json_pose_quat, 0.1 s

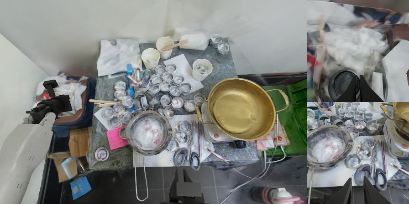R 365 -222 117, 84 1 -54, 1 -100 0, 16. L 667 265 -125, 64 13 -76, 20 -98 0, 5. Camera 366 -172 600, 37 5 -93, 3 -100 -4
{"right": {"position": [0.365, -0.222, 0.117], "rotation": [0.005, -0.878, -0.005, -0.478], "gripper": 0.016}, "left": {"position": [0.667, 0.265, -0.125], "rotation": [0.035, -0.933, -0.093, -0.345], "gripper": 0.005}}

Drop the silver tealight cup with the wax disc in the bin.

{"right": {"position": [0.366, -0.224, 0.118], "rotation": [0.004, -0.879, -0.005, -0.477], "gripper": 0.017}, "left": {"position": [0.672, 0.266, -0.126], "rotation": [0.037, -0.934, -0.093, -0.344], "gripper": 0.001}}
